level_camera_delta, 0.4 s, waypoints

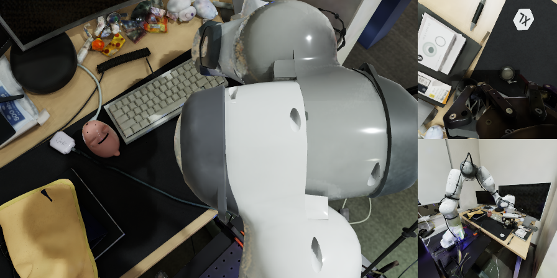R 104 874 479, -2 100 -3, -43 -4 -90, 61. Camera 936, 0 93 36, 100 0 0

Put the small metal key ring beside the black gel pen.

R485510484504484498499
